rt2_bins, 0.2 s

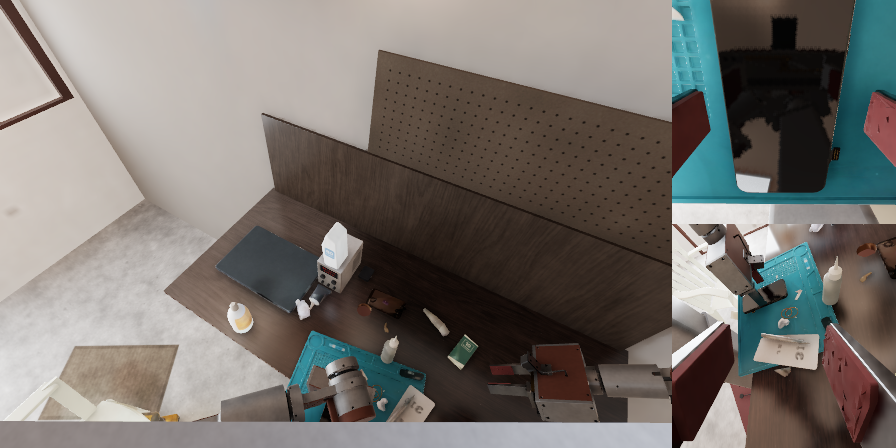R 246 -345 262, 16 78 -60, 79 -47 -39, 45. L 248 -21 39, 1 -1 -100, -34 -94 0, 78. Base. Camera 62 -1 981, 64 -1 -76, 0 -100 1

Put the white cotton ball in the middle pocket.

0 128 128 128 128 128 128 118 136 136 154 129 127 127 19 128 128 128
